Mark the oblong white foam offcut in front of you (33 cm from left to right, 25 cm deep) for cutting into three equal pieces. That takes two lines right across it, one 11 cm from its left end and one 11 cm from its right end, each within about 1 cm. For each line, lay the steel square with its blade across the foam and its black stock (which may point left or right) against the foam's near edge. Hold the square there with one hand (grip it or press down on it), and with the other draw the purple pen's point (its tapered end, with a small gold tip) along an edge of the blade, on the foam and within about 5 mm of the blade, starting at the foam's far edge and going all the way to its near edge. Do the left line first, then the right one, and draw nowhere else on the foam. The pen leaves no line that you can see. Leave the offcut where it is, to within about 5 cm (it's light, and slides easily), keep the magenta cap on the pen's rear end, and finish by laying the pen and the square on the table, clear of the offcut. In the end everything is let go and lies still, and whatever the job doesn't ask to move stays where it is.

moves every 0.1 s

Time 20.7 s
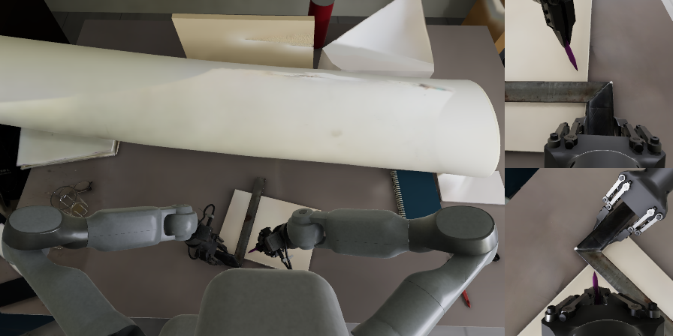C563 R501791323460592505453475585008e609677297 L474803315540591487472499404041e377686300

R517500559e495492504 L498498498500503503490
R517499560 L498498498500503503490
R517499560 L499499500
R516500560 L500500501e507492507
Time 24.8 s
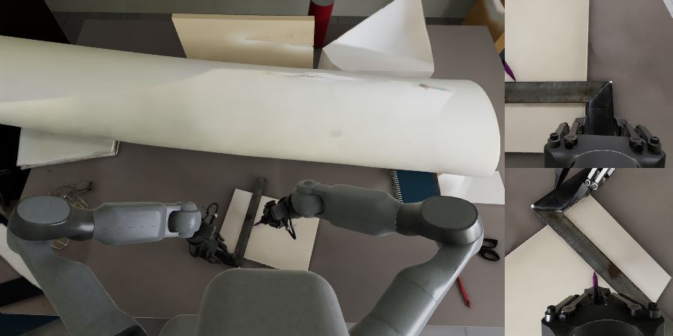C563 R505797344460591508454473585008e604678302 L474803316537592486469498405041e381681304

R496503468
R496503467
R496503467
R495503468
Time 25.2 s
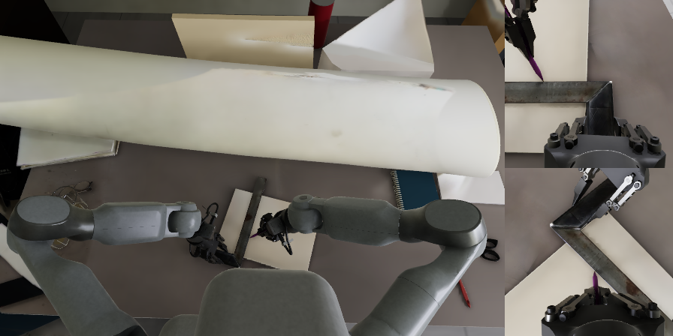C563 R502797334461592508454473585008e606679301 L474803316537592486469498405041e381681304

R495503468e504508497
R495503466e503507498
R494503466
R495503469
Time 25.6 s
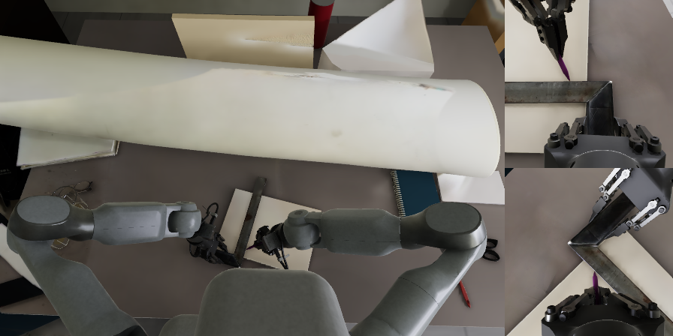C563 R499797323461592508454473585008e606680300 L474803316537592486469498405041e381681304

R496503473
R499503481
R501503487
R503496492e498489500
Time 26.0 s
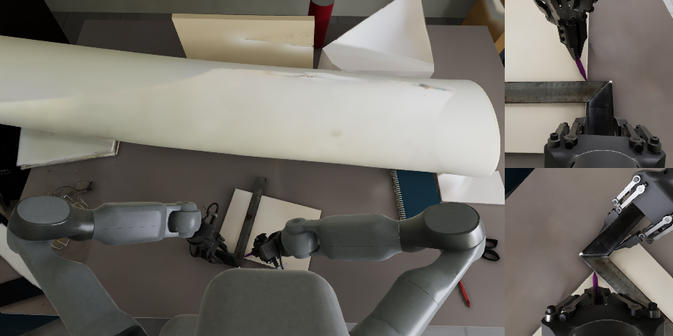C563 R497797317460592507454474585008e606681300 L474803316537592486469498405041e381681304

R505489494e500483498
R503484499
R503485499
R503491500
